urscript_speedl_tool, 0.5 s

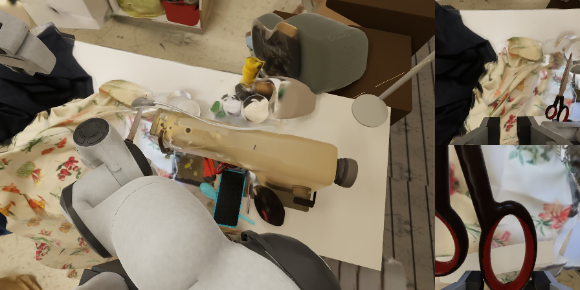R -262 770 146, -7 99 -13, 95 3 -31, 40. L -423 515 336, 0 100 0, 97 0 -25, 15. Camera 864, 0 95 30, 100 0 0

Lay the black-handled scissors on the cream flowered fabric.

speedl(in_tool([0.065, -0.023, 0.075, 0.11, 0.11, 0.12]), a=5) # right
rq_move(255) # right
speedl(in_tool([0.000, 0.000, 0.000, 0.00, 0.00, 0.00]), a=5) # left
rq_move(202) # left
